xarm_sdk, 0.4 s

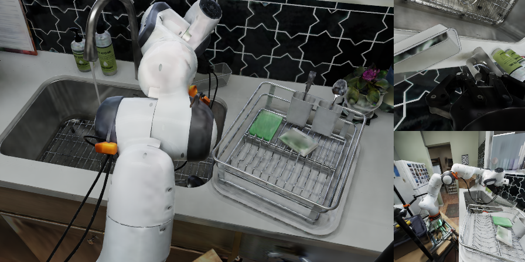R 471 683 135, -8 59 -80, -81 43 39, 38. Camera 1 -210 848, 37 57 -73, 84 -55 0
arm.set_servo_cartesian([470.7, 682.9, 135.3, 153.8, 26.7, -130.2])
arm.set_gripper_position(370)

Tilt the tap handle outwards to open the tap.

arm.set_servo_cartesian([474.5, 688.7, 137.0, 153.3, 27.2, -129.9])
arm.set_gripper_position(366)
